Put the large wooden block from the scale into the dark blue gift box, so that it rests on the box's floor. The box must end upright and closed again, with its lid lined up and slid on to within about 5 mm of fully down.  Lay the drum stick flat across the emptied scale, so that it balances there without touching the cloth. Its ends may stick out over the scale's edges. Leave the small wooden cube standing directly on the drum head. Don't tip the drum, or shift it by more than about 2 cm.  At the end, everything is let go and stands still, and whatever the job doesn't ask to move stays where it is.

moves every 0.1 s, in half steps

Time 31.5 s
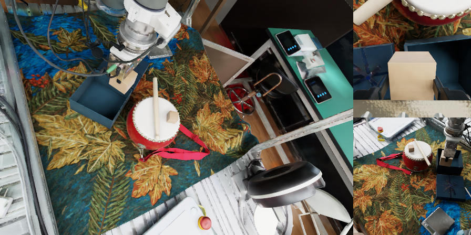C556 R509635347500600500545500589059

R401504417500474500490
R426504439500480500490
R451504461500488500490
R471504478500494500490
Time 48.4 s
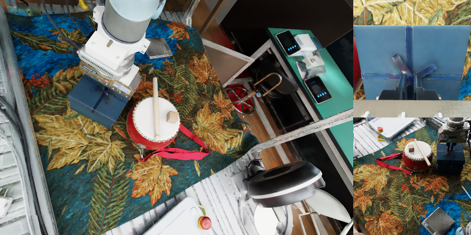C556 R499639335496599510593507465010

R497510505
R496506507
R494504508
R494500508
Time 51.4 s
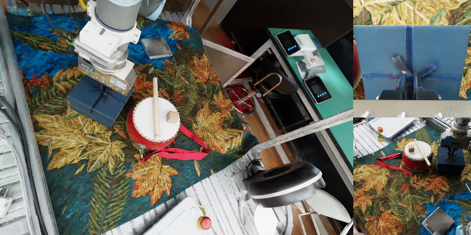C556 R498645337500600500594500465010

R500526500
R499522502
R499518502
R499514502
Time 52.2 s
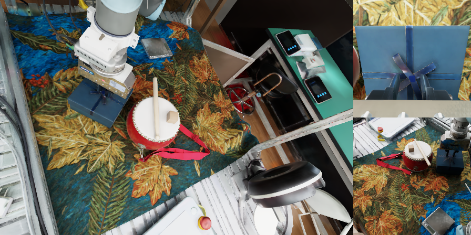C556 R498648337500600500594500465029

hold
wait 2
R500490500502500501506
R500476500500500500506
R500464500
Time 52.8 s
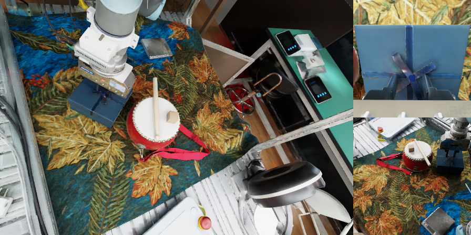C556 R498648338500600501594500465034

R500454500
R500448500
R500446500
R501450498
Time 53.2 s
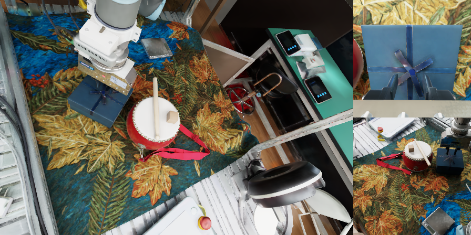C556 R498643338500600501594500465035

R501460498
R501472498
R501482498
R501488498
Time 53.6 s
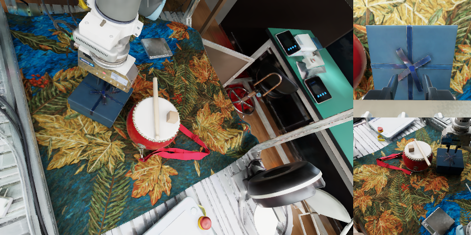C556 R498639338500600501594500465035

R501492498
R501494498
R501496498
hold
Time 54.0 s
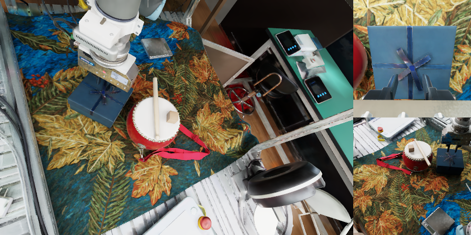C556 R498638338500600500594500465035

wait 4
R522496493502492501500
R577480473502472501500
R656462453502448501500
R726446445500428500500
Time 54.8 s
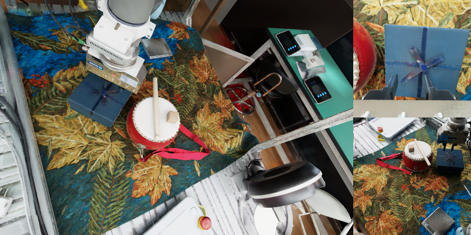C556 R506636335500600500597500474035

R698454455500438500500
R714454466500434500500
R682464480500446500500
R634474489500460500500
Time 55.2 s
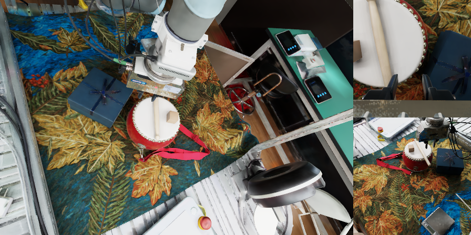C556 R531630330500600500600500500035

R588484496500474500500
R548492498502486501500
R522498500502492501500
R509500500
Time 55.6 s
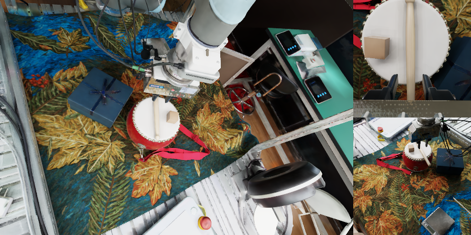C556 R539629329500600500600500509035

hold
hold
hold
hold
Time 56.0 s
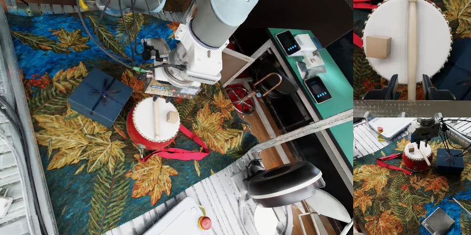C556 R540629329500600501600500510035

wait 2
R498512499
R500524500
R500536500
R500546500
R500546500
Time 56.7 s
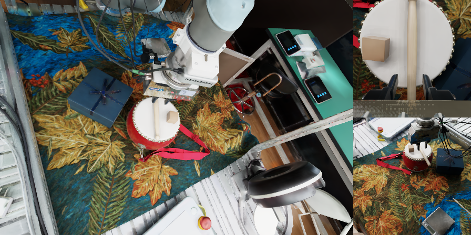C556 R539632329500600501600500510035

R500542500
R500538500
R499530502
R499522502
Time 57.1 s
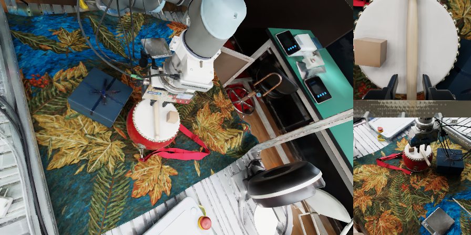C556 R540636329500600501600500510035

R499516502
R500512500
R500508500500502500465
R500506500500502500465
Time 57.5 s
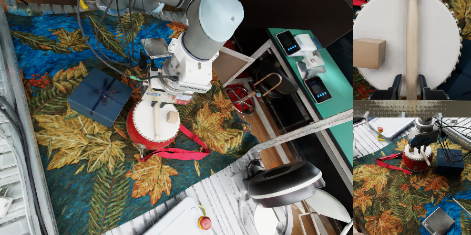C556 R540638329500600501600500510019

R500504500500502500476
R499504502500500500486
R499504502500500500486
R499502502500500500486
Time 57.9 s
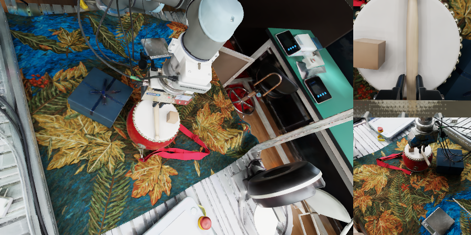C556 R540638329500600500600500509015

R499490502
R499478502
R499466502
R499456502
R499448497
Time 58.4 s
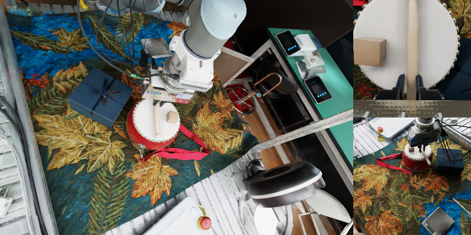C556 R539635330500600501600500509015

R500448500
R500446500
R500446500
R500446500
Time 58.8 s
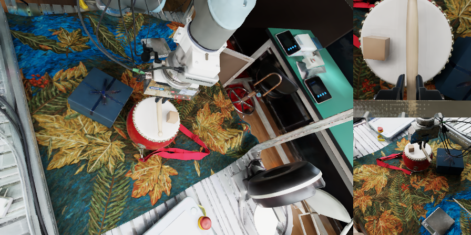C556 R539630330499600501600500509015

R501444498
R501444498
R500446500
R500458500
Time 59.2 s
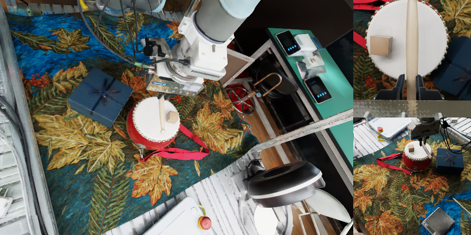C556 R539624329499600501600500509015

R500470500
R500480500
R500488500
R500492500
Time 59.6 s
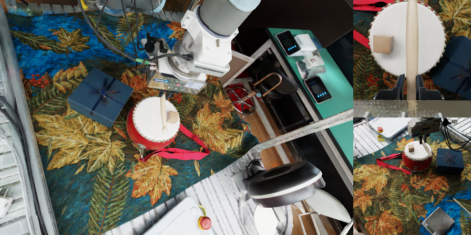C556 R539621329500600501600500509015

hold
hold
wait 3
R503504508
R511508535500496500490
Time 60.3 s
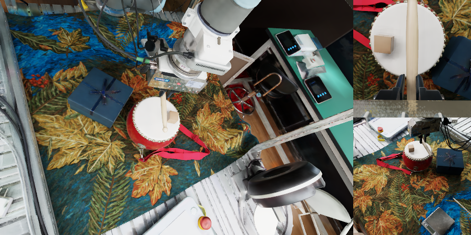C556 R539620330500600500600500509015

R520514578500490500490
R532522628500484500490
R541534680500478500490
R543550724500472500490
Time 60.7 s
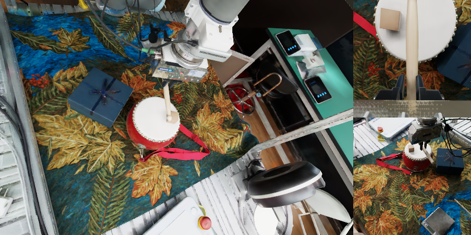C556 R543623343500600500599500515015

R538570759500468500490
R526560708500474500490
R517578721500472500490
R507594732500472500490
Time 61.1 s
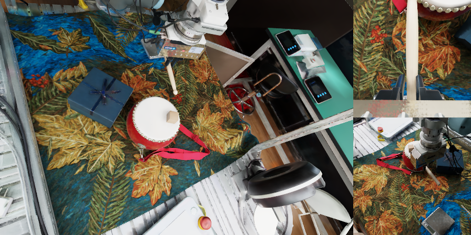C556 R546630370500600500596500526015

R503580684500478500490
R494596700500474500490
R487610701502474501490
R480624706502472501490
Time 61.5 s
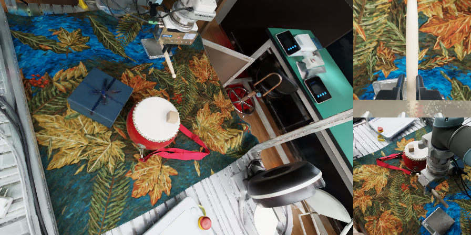C556 R546641394500600500593500536015

R474628696502474501490
R472618669500476500490
R476592627500482500490
R483562584500488500490
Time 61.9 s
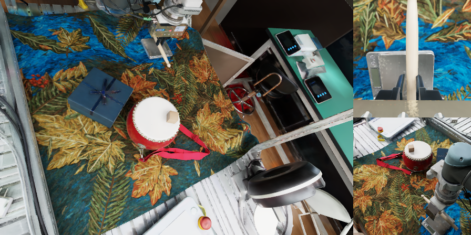C556 R543654415500600500589500545015

R490538549500492500490
R495520527
R498512512
R499506506
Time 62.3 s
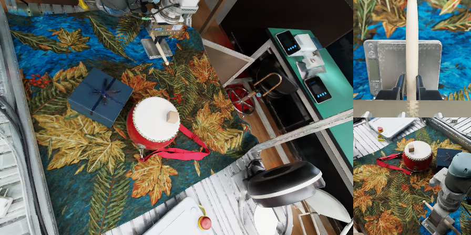C556 R542658419500600500588500547015

R500504504
hold
hold
hold
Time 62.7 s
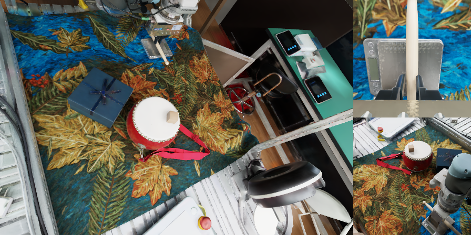C556 R542658420500600500588500548015

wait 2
R501504498
R501508498
R501514498
R500518500
R500518500
R500516500
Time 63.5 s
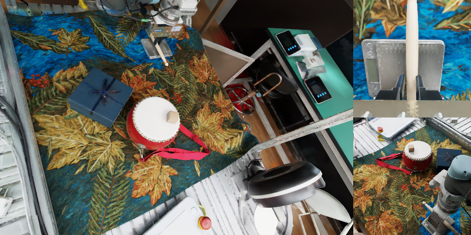C556 R542660420500600500588500548015

R498512499
R498510499
R498506499500500500522
R500504500500500500522
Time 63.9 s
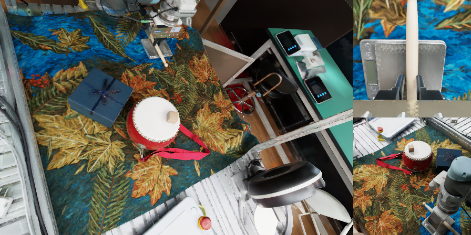C556 R542661420500600500588500548024

R500502500500500500519
hold
hold
hold
hold
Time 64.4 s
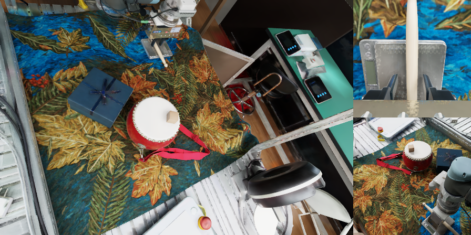C556 R542662420500600500588500548035

R500488500500502500540
R500476500500502500540
R500464500500500500533
R501454498500500500513
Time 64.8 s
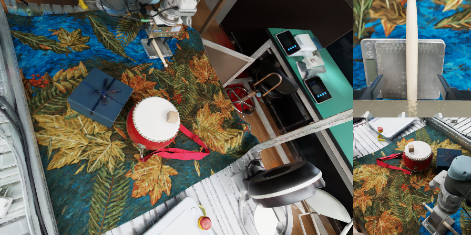C556 R542660420500600500588500547077

R501450498
R501448498
R501448498
R501446498
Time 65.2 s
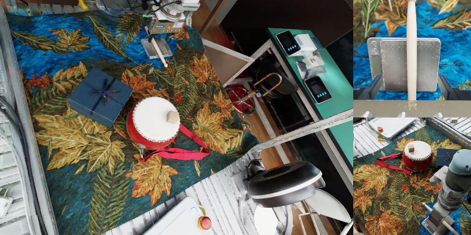C556 R542654420499600500588500547079

R501446498
R501446498
R500458500
R500470500
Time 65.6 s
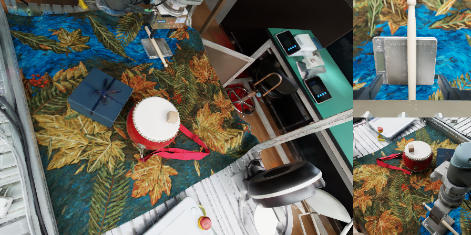C556 R542648420499600500588500547079

R500482500
R500490500
R501494498
R501496498
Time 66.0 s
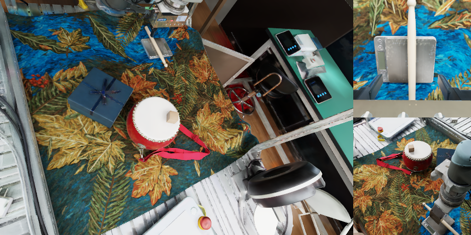C556 R542647420500600500588500547079

hold
hold
hold
hold
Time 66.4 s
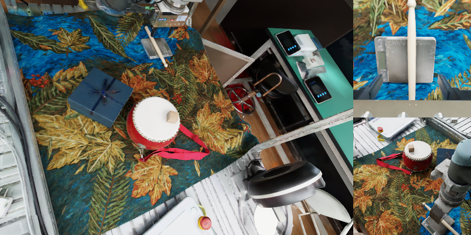C556 R542646420500600500588500548079

hold
hold
hold
hold
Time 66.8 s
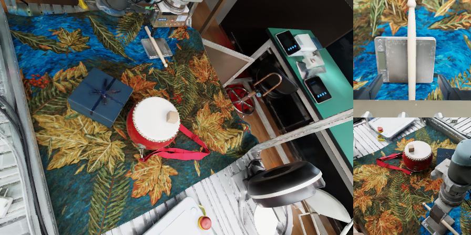C556 R542646420500600500588500548079

hold
hold
hold
hold
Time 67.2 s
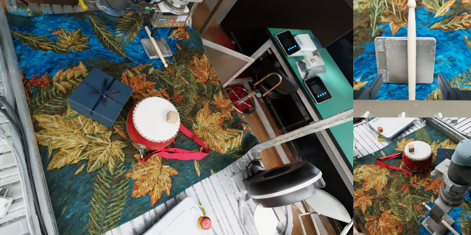C556 R542647419500600500588500548079

hold
hold
hold
hold
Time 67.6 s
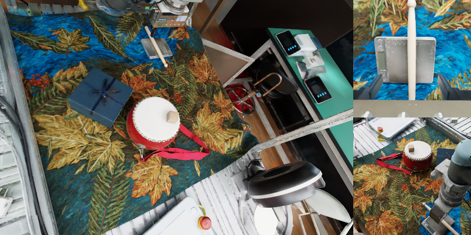C556 R542647420500600500588500548079

done
